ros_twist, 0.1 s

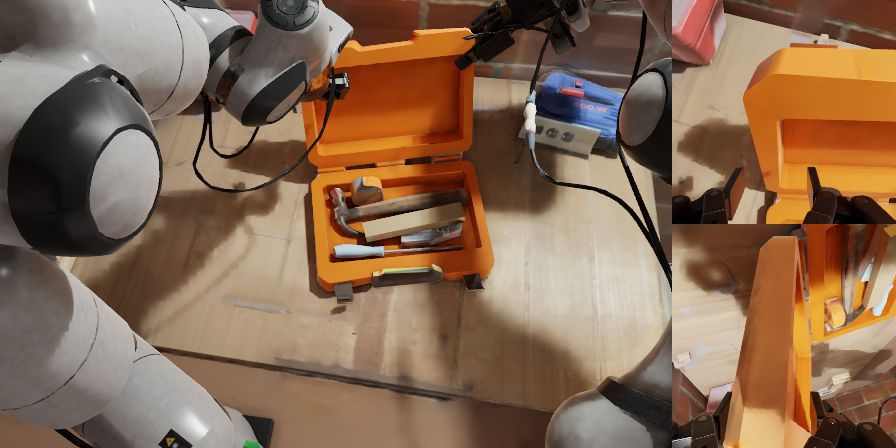R 687 -59 220, -23 73 -64, -96 -5 29, 64. L 573 198 196, 42 11 -90, 25 -97 0, 56. Camera -107 -6 915, 51 14 -85, 15 -99 -8

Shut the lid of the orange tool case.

right_twist: {linear: {x: 0.000, y: 0.000, z: 0.000}, angular: {x: 0.00, y: 0.00, z: 0.00}}
right_gripper: {position: 0.065}
left_twist: {linear: {x: -0.061, y: 0.121, z: 0.010}, angular: {x: 0.00, y: 0.00, z: 0.00}}
left_gripper: {position: 0.056}
